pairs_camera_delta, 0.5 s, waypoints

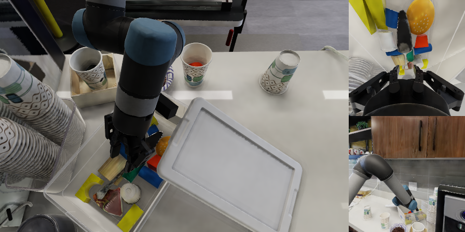R -118 97 507, -30 77 57, 72 57 -40, 43. Camera 579, -1 -45 -89

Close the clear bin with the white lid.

position x=+53 y=-101 z=-88 rotation rx=+16.3 ry=-20.4 rz=-19.3 grip=+1
